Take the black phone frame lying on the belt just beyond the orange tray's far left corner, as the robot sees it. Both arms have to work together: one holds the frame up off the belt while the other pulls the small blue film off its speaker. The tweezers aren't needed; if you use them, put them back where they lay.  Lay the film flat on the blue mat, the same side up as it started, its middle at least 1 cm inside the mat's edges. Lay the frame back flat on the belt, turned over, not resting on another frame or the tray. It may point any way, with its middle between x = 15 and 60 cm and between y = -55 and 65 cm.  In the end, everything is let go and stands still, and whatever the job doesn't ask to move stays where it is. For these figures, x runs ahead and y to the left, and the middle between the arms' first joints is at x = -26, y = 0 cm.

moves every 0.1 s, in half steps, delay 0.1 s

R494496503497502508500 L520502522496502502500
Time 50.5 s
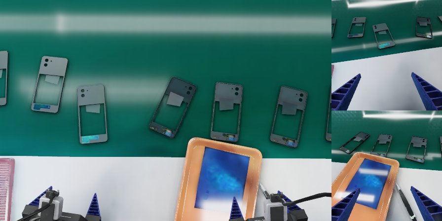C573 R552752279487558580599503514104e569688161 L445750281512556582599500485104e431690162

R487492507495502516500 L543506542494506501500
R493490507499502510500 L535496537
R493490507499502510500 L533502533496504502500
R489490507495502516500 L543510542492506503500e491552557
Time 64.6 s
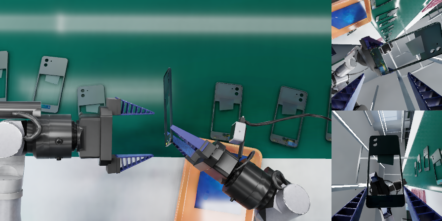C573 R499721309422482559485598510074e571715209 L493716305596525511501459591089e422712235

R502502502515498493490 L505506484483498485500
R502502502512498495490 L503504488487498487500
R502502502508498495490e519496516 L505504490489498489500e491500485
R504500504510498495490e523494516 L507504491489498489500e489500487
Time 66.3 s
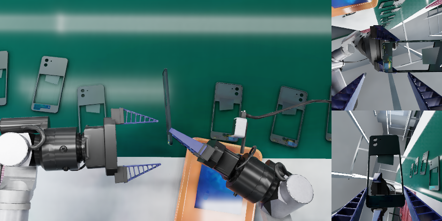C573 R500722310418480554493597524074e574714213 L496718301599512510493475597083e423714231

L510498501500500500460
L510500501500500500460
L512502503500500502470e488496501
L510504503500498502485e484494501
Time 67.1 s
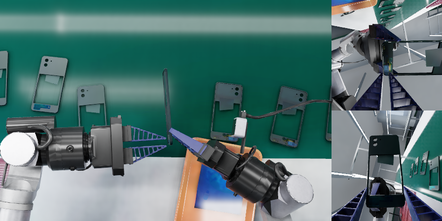C573 R500722310418480554493597524074e574714213 L499717302599512510493475597015e422713231

L508502503
L506504503e490496505
L506504503e488494505
L506502501
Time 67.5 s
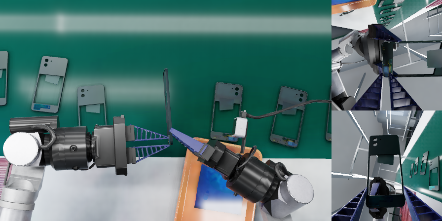C573 R500722310419480555493597524074e574714213 L501718302599512511493475597015e422713231

L508500501
L500500500
hold
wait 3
L500498500500500500485
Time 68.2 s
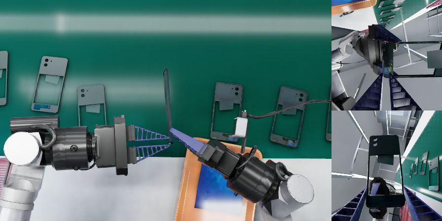C573 R500722310419480555493597524074e574714213 L501718302599513511493475597015e421713231

L500496500500500500485
L500498500500500500491
L500498500500500500491
L496498500500500500491
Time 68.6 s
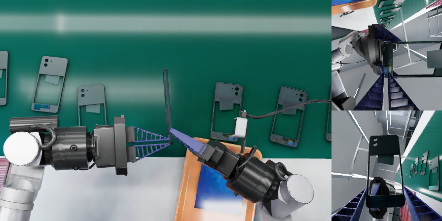C573 R500722310418480555493597524074e574714213 L501718302599513511493475597010e421713231

L492498499
L484498499
L480498498
L482500500
L486500501
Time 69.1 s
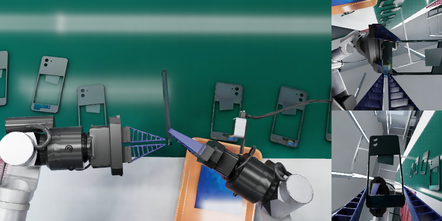C573 R500722310418480554493597524074e574714213 L498717302599513510493475597010e419712231

L486502499
L484502499
L484502501
L484502501
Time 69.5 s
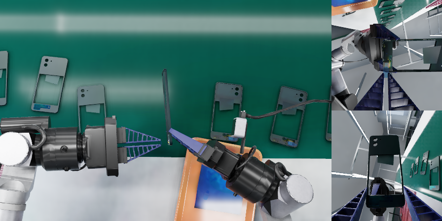C573 R500722310418480554493597524074e574714213 L496717301599512510493475597010e418712231

L486502501
L492502501
L496502500
hold
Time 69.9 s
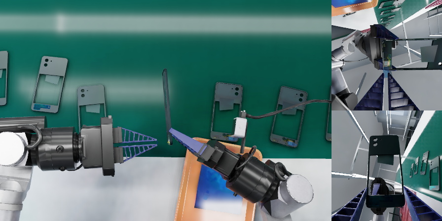C573 R500722310418480554493597524074e574714213 L494717301599513510493475597010e417712230

hold
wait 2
R514500501501500490490 L499514488497498510491
R530502505502500478490 L500528476494496518491
R542502506503502468490 L517544471492494525491
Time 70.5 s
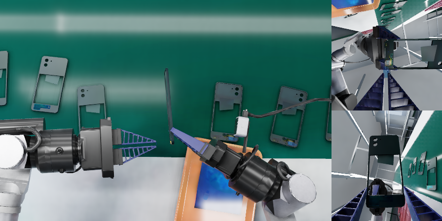C573 R502723311418485555498597524074e577713213 L494718300598516511493477597010e417711229

R548504506503502462490 L534550473489492529491
R548506504503500462490 L546548476491494531491
R546506506503500462490 L550546478491494531491
R543510508503500462490 L550542482491494531491
